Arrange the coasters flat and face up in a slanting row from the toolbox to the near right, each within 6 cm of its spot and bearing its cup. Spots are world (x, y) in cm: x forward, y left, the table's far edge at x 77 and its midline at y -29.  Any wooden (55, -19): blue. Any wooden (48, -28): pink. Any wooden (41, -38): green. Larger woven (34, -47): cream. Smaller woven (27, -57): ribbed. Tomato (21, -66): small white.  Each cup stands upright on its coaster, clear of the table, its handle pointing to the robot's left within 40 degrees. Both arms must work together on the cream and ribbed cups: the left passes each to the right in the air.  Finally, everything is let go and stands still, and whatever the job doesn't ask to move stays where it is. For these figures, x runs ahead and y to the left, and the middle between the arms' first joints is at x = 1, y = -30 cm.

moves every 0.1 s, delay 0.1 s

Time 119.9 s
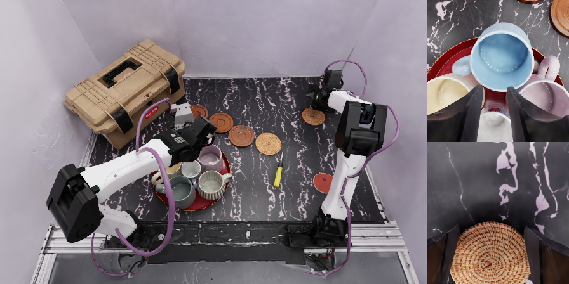C559 R609710421519576562596499471075 L470677358480565573597501526028

R481502461496499502500
R482502462496499502500
R482502462496499502500
R482502462496499502500
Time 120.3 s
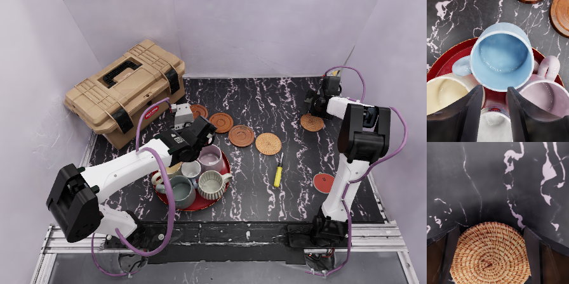C559 R605710411519577562596499471075 L470677358480565573597501526028

R482502461496499502500
R482502461496499502500
R482502461496499502500
R483502462497499501500
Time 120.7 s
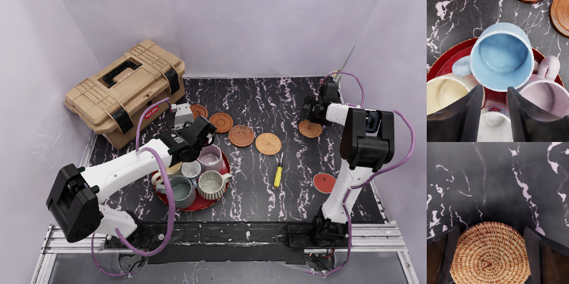C559 R601710403518577561596499472075 L470677358480565573597501526028

R483502462497499501500
R483502462497499501500
R484502462497500502500
R485502462497500501500
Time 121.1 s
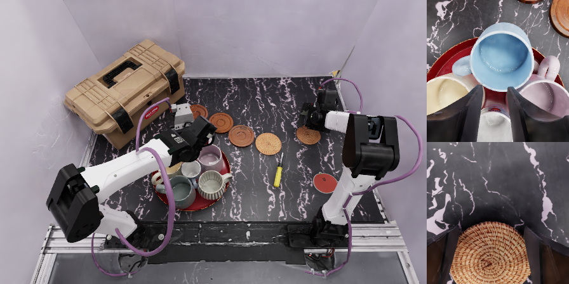C559 R598710396518577561596499472075 L470677358480565573597501526028

R485502462497500501500
R485502462497499501500
R484502463497499501500
R485502463
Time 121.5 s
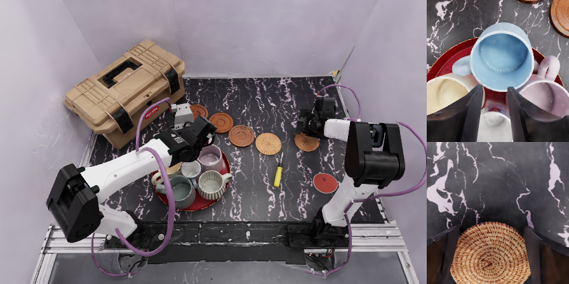C559 R594710387518577561596500473075 L470677358480565573597501526028

R485502463
R486502463
R487502463
R487502463
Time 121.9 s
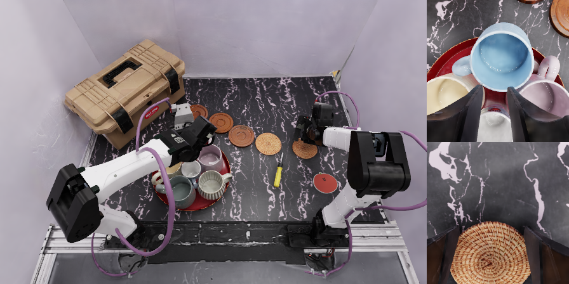C559 R590710379517578560596500473075 L470677358480565573597501526028

R487502463
R487502464
R488502464
R488502465
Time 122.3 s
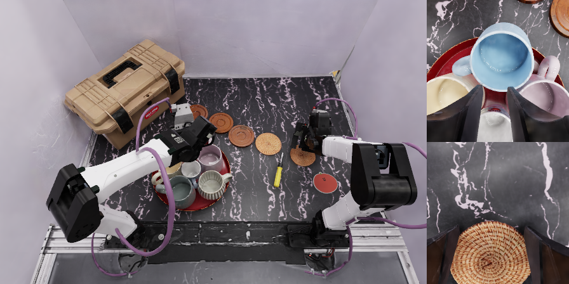C559 R587710371517578561596500474075 L470677358480565573597501526028

R492502472
R493503473
R495503475
R495504473
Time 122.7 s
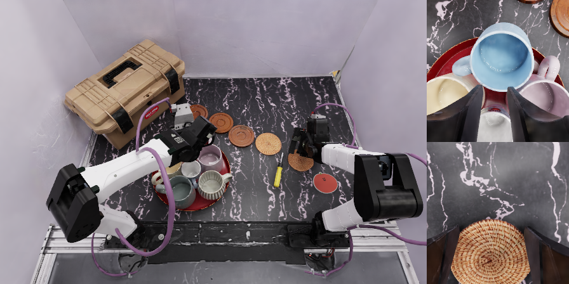C559 R584710366516577561596500473075 L470677358480565573597501526028

R495504475497500500500
R497498479497500500500
R499492483497500500500
R500493485497500500500
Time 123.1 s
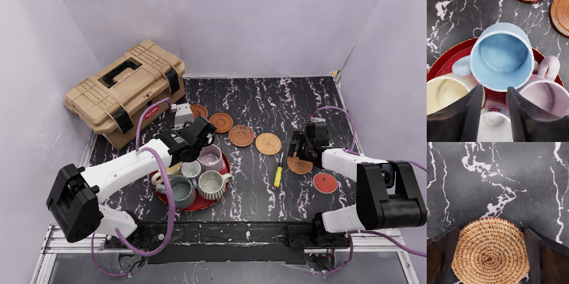C559 R583708363516577561596501474075 L470677358480565573597501526028

R500496487497500499500
R500499490497500499500
R500500492
R500499493
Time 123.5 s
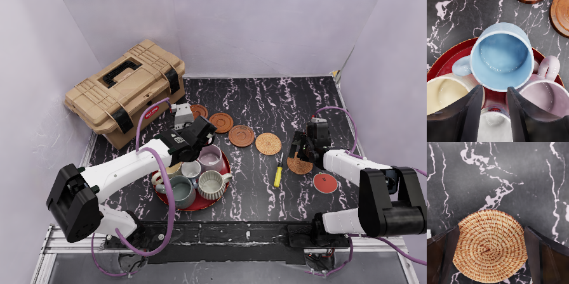C559 R583708361516578560596500473075 L470677358480565573597501526028

R499498494
R499498496
R500498497
hold
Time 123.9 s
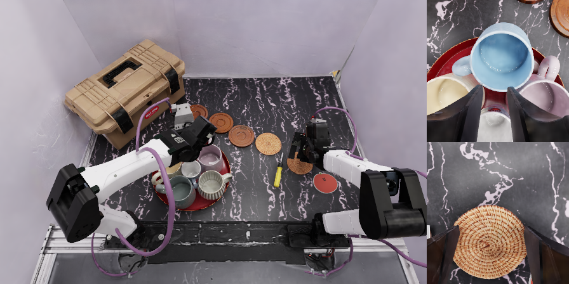C559 R583707360517579560596500474075 L470677358480565573597501526028

hold
hold
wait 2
R500490499500499500500 L507498505504500499500
R499479499501498500500 L515496511507500498500
